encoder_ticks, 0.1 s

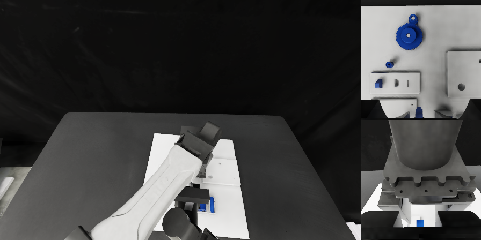R joints 51 102 42 36 56 21, 353 -24 75, 96 -13 -24, -13 -99 0, 10. L joints -38 128 119 -64 -10 -30, 373 -33 92, 32 -4 -95, -12 -99 0, 40. Camera 187 33 632, 63 -6 -77, -5 -100 4
2631,3214,2522,2459,2687,2286,10,1616,3510,3397,1322,1936,1707,40

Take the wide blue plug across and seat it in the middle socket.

2631,3214,2522,2459,2687,2286,0,1625,3510,3377,1329,1948,1714,40
